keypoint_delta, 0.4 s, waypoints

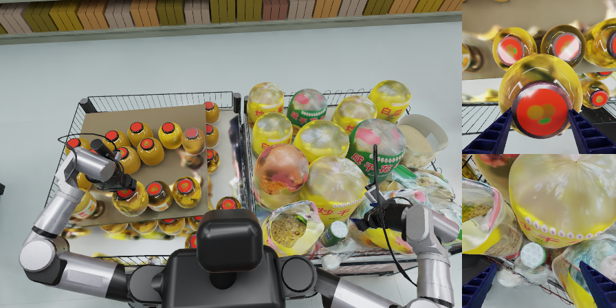R 470 1004 360, -28 84 47, 85 -1 53, 103. L -433 965 441, -2 98 19, 100 1 5, 68. Camera 1408, -2 85 53, 100 2 0

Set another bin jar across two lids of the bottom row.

L497499520460500501541501505
